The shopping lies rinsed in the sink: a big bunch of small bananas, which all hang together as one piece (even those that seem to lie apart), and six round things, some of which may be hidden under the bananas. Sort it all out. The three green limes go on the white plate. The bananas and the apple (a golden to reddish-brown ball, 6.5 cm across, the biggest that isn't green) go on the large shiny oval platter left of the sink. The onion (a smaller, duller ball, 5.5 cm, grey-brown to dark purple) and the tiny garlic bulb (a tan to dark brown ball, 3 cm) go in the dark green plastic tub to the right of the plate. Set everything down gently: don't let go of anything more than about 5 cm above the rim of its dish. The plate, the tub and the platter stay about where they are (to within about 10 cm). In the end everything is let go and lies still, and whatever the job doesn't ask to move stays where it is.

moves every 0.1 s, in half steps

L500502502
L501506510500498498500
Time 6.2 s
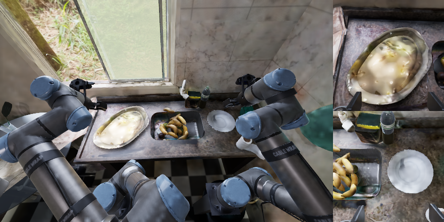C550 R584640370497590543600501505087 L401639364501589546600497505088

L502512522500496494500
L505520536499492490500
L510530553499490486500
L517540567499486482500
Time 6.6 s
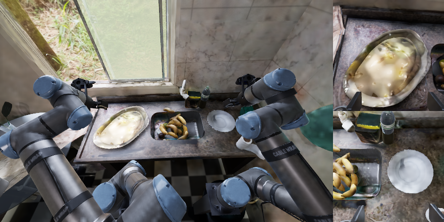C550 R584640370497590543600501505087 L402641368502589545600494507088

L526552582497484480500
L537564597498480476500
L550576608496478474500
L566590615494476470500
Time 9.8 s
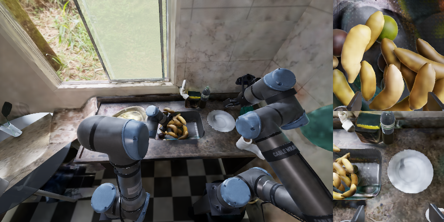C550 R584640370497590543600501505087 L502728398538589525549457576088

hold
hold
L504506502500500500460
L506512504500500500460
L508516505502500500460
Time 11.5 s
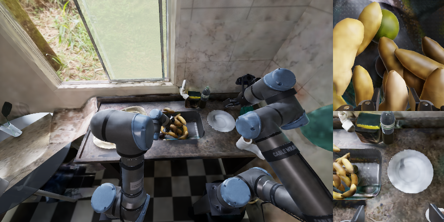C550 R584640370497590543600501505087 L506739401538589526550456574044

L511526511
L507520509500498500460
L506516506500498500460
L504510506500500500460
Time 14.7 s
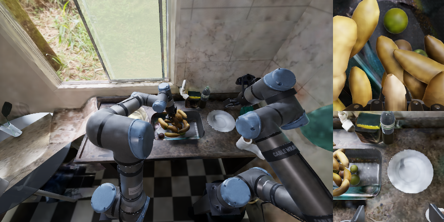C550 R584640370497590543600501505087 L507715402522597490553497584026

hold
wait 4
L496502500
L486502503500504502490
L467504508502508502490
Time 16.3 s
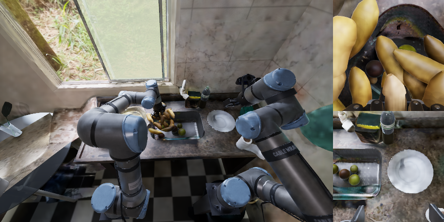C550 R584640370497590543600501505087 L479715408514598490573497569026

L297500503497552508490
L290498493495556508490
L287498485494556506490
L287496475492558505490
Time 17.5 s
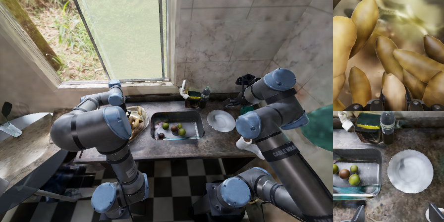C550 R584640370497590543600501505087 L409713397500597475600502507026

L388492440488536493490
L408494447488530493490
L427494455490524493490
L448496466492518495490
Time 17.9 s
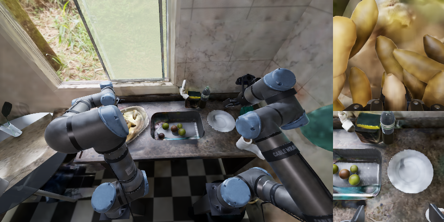C550 R584640370497590543600501505087 L397712391499596471600499494026

L468498476494512498490
L481500485496506498490
L491500489
L496500494
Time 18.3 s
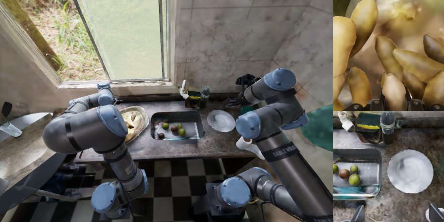C550 R584640370497590543600501505087 L394712389499595470600498490026

L498500494
L500500496
hold
hold
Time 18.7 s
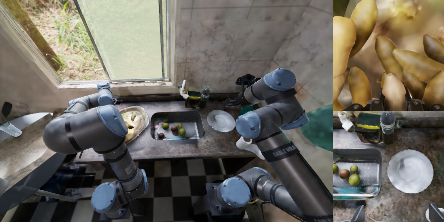C550 R584640370497590543600501505087 L394712389500595469599497490026

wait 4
L500512500502502500490
L500524500
L500536500506502500490
L500544500506502500490
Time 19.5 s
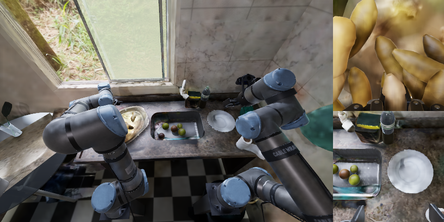C550 R584640370497590543600501505087 L394714389499595470599498490026

L500546498
L500546500504502498490
L500542500
L500538500
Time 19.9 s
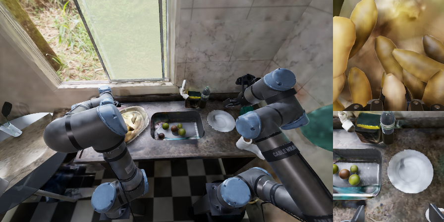C550 R584640370497590543600501505087 L394719388499596472599498489026

L500530500502500498514
L502522500500500498514
L502516500500500500514
L502510502500500500514
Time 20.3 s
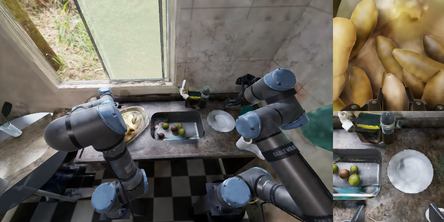C550 R584640370497590543600501505087 L394722388499596472599498489036

L502498504500500500508
L502488506
L501478508
L501470510
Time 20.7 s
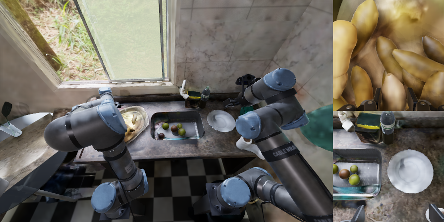C550 R584640370497590543600501505087 L394721389499596472599498489040

L501464510
L501464512
L503462512500500500540
L503462512500500500540
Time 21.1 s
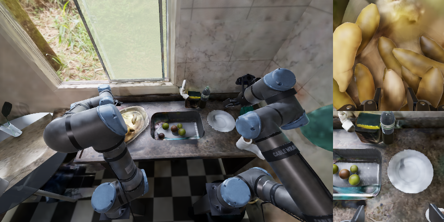C550 R584640370497590543600501505087 L394716390499596472599498489040

L503462512500500500540
L503462512500500500540
L501472510500500500533
L501482508500500498517
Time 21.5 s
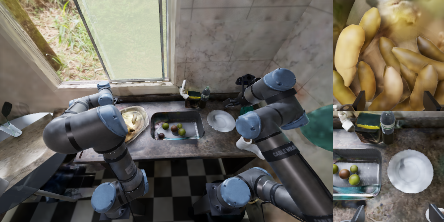C550 R584640370497590543600501505087 L394712391499596472599498489080

L502490504500500498509
L502496502500500498509
hold
hold
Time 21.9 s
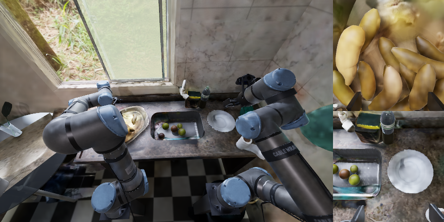C550 R584640370497590543600501505087 L394711392499596472599497489088

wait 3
L531508510504508498500
L610526530513532491500
L719550544524562480500
L706546539521558481500
L787558529530580474500
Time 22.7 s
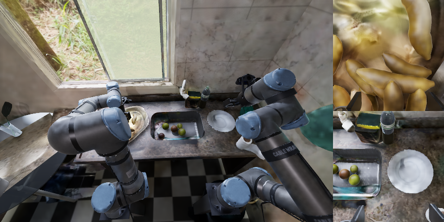C550 R584640370497590543600501505087 L413715396501598479595493470088

L723542516524562480500
L781548494528580474500
L715536489522560479500
L741536469522570476500
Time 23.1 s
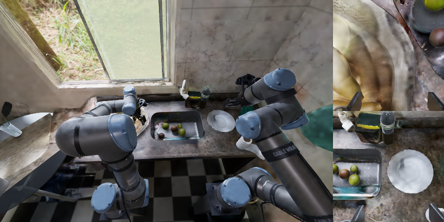C550 R584640370497590543600501505087 L443721397506599489582489443088

L709530463520560479500
L657522467513546483500
L604514475509530489500
L557508484504516494500
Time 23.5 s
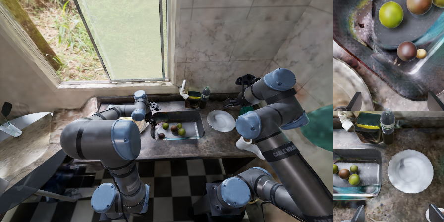C550 R584640370497590543600501505087 L463724394512599493567487427088

L529504492502508498500
L514502495
L508502497
L504500498
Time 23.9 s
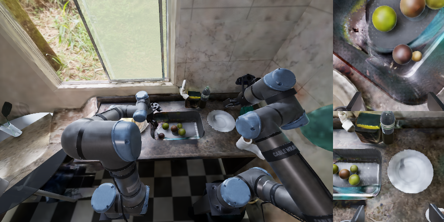C550 R584640370497590543600501505087 L466724393512599494565487425088

hold
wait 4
L519514515502506496500
L576546552509524491500
L656596587517546483500
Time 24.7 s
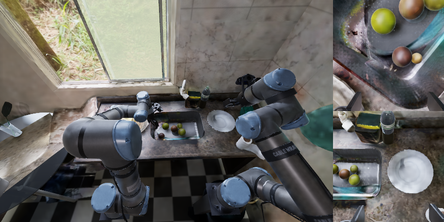C550 R584640370497590543600501505087 L469726395513599494563487423088

L731642607524568476500
L702624589522558479500
L717638572522560478500
L683618547517550481500
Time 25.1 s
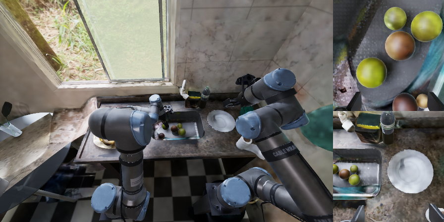C550 R584640370497590543600501505087 L493741407521598499541490409088

L634588530513536487500
L589560516509524491500
L550534508504514494500
L526518502502508496500
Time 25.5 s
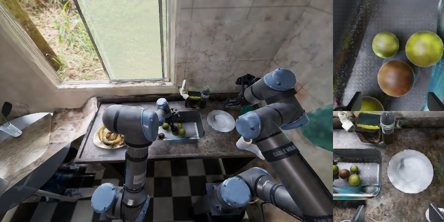C550 R584640370497590543600501505087 L506749410525597501529493405088

L514508501
L508504501
L504502500
hold
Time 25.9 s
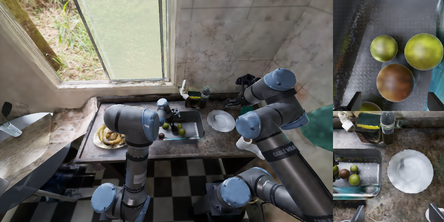C550 R584640370497590543600501505087 L507750410526597500527493404088

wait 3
L502508498
L508516497
L512524497
L516532495
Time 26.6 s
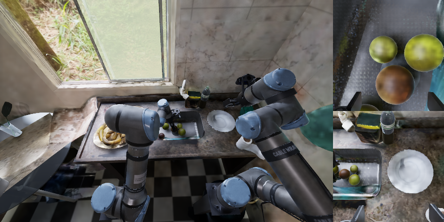C550 R584640370497590543600501505087 L508752410526596500527493404088

L516536495
L516538497
L514538499
L512538499
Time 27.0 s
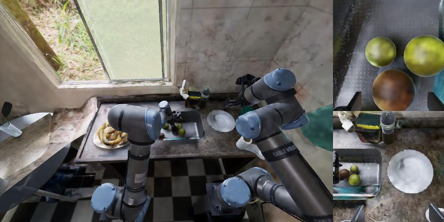C550 R584640370497590543600501505087 L510755409526596500527493404088

L508530501
L508530501
L508528501
L506526500
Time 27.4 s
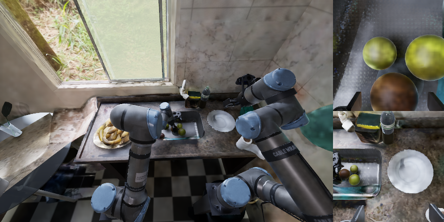C550 R584640370497590543600501505087 L511760409526596500527493404088

L506526500
L506524500
L506522500
L504518500500500502460
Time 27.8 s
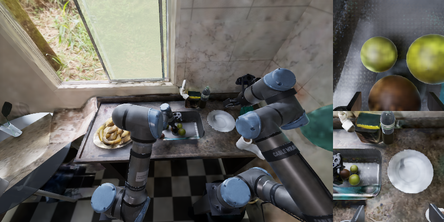C550 R584640370497590543600501505087 L512763409526596500527493404088

L504514500500500502460
L502510500500500502460
L500506500
L500504500500498500460
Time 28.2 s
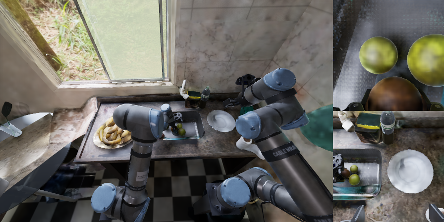C550 R584640370497590543600501505087 L513764409526597500527493404065

L500502500500498500460
L496490500500498500460
L494480500500500500460
L490468499
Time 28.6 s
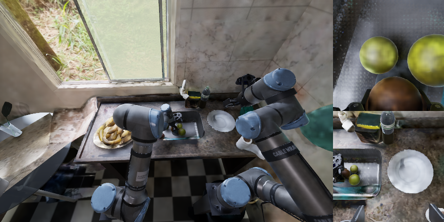C550 R584640370497590543600501505087 L512763409526597500528493404065

L488458499
L490462501
L492472501
L494482502
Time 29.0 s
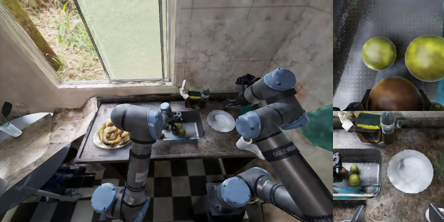C550 R584640370497590543600501505087 L511760409526597500528493404065

L496488502
L498494502
hold
hold
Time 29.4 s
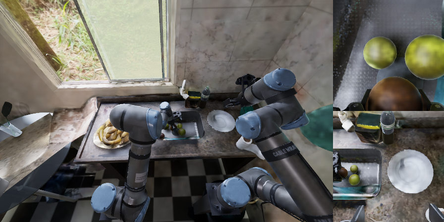C550 R584640370497590543600501505087 L511758409526597500528493404065

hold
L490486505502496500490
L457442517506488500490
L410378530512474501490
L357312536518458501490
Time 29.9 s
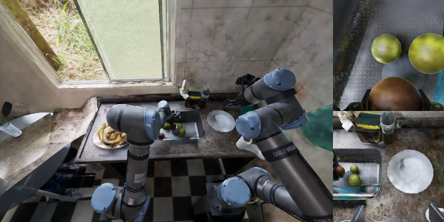C550 R584640370497590543600501505087 L508754410526597502530494405065

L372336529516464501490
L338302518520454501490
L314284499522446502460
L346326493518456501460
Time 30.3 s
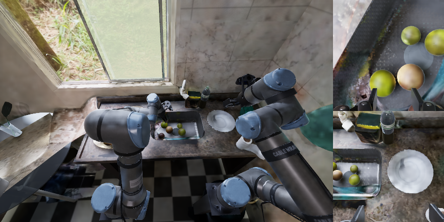C550 R584640370497590543600501505087 L488728414524596516549503413048

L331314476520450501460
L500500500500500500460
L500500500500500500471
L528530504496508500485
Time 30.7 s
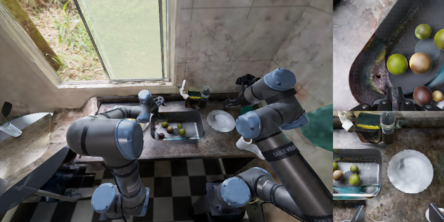C550 R584640370497590543600501505087 L478717413522595522557506418009

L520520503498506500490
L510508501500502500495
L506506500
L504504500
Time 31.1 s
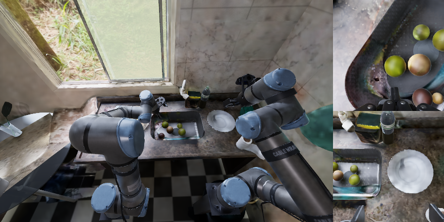C550 R584640370497590543600501505087 L480719414522595522556506417001

L502504500
L502504500
hold
hold
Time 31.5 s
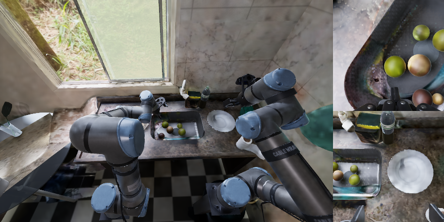C550 R584640370497590543600501505087 L480719414522595521556506417001

hold
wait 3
L506508498500506504500
L520534495497520518500
L545572487495544536500
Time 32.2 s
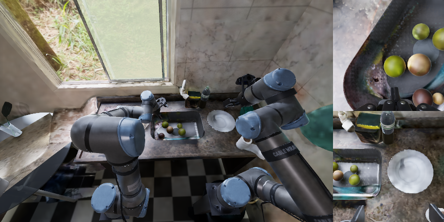C550 R584640370497590543600501505087 L480720414521595521555506416001

L570610479494568556500
L590636470493588574500
L605650461490602583500
L609646458490606585500
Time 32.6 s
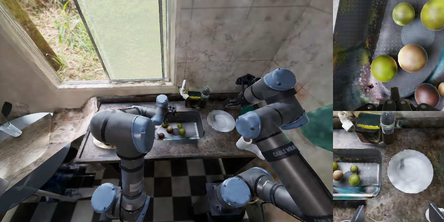C550 R584640370497590543600501505087 L491736410499599514520514403001

L601628457490600578500
L583598464492580562500
L556564474495554542500
L533538484496532526500
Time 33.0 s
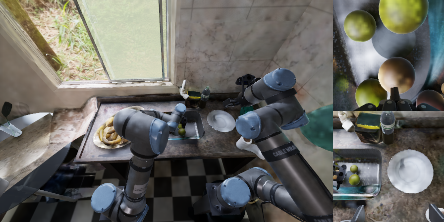C550 R584640370497590543600501505087 L501748406477596515482511402001

L517520491499518514500
L508510497500508506500
L504506498
hold
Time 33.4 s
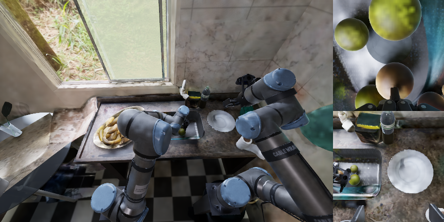C550 R584640370497590543600501505087 L503750405474595516476510403001

hold
hold
hold
hold
L498498500500500500540
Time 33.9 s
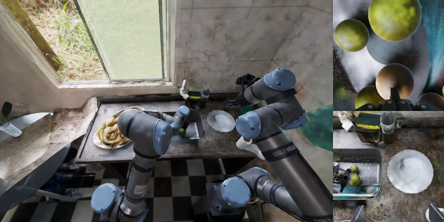C550 R584640370497590543600501505087 L503750405474595516476510404001

L498498500500500500540
L498498500500500500540
L498498500500500500540
L500498500500500500540
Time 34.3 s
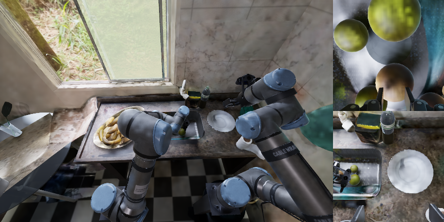C550 R584640370497590543600501505087 L503751405474595516476510404033

L500498500500500500540
L500498500500500500540
L500500500500500500540
L500500500500500500533
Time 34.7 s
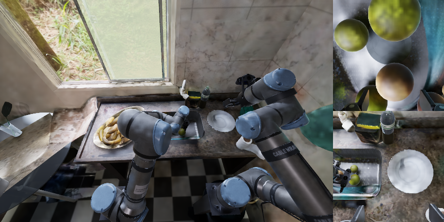C550 R584640370497590543600501505087 L503750405474595516476510404071

L500500500500500500517
L500500500500500500508
L500500500500500500507
hold
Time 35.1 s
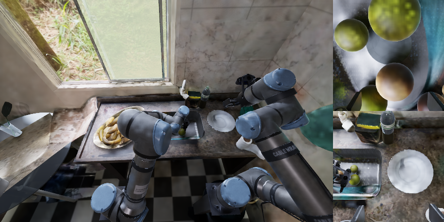C550 R584640370497590543600501505087 L503750405474595516476510404088

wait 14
L498512500
L496522502
L494534504
L492542503
L492546503
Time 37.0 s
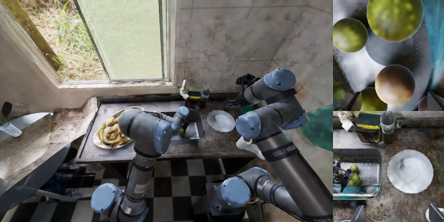C550 R584640370497590543600501505087 L502753406474595517476510404088

L492548503
L494538502
L494536502
L494534502
